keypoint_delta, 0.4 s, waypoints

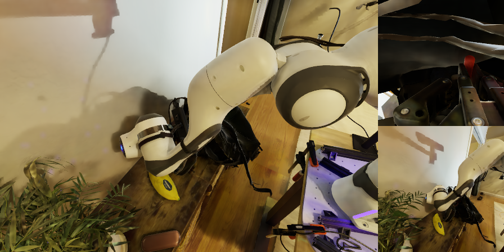R 70 580 497, 81 31 50, 30 52 -80, 11. Camera 782, 0 76 66, 100 0 0

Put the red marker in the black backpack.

R521533522501519485495504501
